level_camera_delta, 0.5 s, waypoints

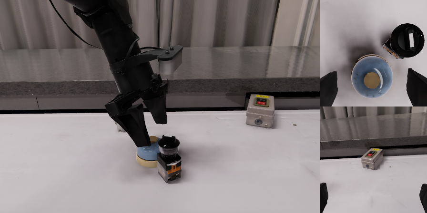R 273 78 170, -3 17 98, 100 9 1, 100. L -16 186 345, 32 94 -12, -39 1 -92, 78. Camera 250, -1 38 92, 100 2 0

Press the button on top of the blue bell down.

R500500500 L498496502501499501501
